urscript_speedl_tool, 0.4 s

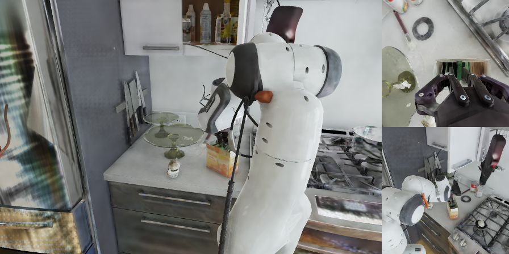R 146 494 1017, 10 91 41, 66 24 -71, 25. Camera 631, 0 38 93, 100 0 0

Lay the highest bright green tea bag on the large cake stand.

speedl(in_tool([0.001, 0.001, 0.000, 0.01, 0.00, 0.00]), a=5)
rq_move(178)
